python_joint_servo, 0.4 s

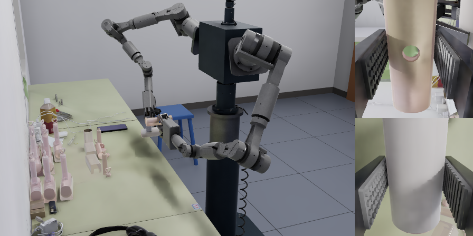R joints -32 55 -20 -122 -25 32 11, 310 -145 122, 18 73 -66, 39 56 73, 41. L joints 61 74 -14 -92 -21 -24 78, 298 -22 214, 1 -100 0, 0 0 -100, 35. Torso joints 147. Base. Camera 770 1597 846, -30 -89 -34, -95 32 0
right.servo_j([-0.560, 0.959, -0.346, -2.129, -0.439, 0.553, 0.193])
right.gripper.move(0.041)
left.servo_j([1.058, 1.287, -0.247, -1.611, -0.370, -0.423, 1.359])
left.gripper.move(0.035)
torso.move(0.147)
base.move(0.000, 0.000, 0.000)

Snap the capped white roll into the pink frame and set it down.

right.servo_j([-0.758, 0.852, -0.206, -2.126, -0.863, 0.408, 0.350])
right.gripper.move(0.030)
left.servo_j([1.053, 1.283, -0.245, -1.615, -0.369, -0.420, 1.356])
left.gripper.move(0.024)
